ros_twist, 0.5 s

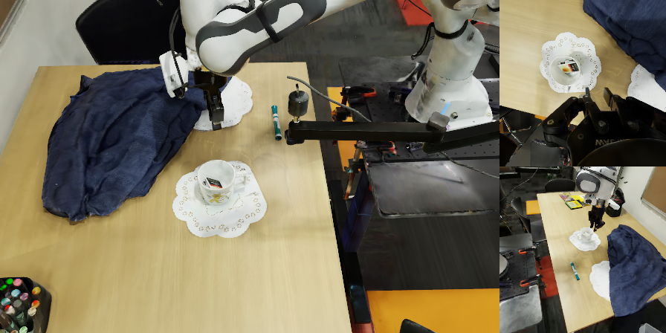R 582 79 185, -3 9 -100, 22 -97 -10, 34. Camera 543 844 951, -4 -63 -78, -100 6 0

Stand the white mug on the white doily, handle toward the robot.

twist: {linear: {x: -0.001, y: 0.000, z: 0.000}, angular: {x: 0.00, y: 0.00, z: 0.00}}
gripper: {position: 0.033}
